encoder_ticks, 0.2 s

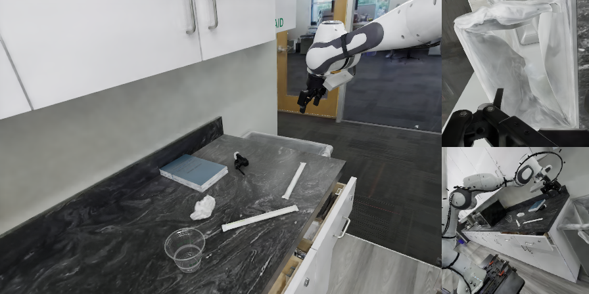R joints -21 48 -8 -66 7 128 -18, 748 -362 164, 24 -12 -96, 21 97 -7, 87. Camera 306 659 562, 62 -65 -45, -75 -65 -11
1814,2593,1955,1301,2122,3509,1847,87

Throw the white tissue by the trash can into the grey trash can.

1813,2598,1956,1309,2123,3512,1846,87
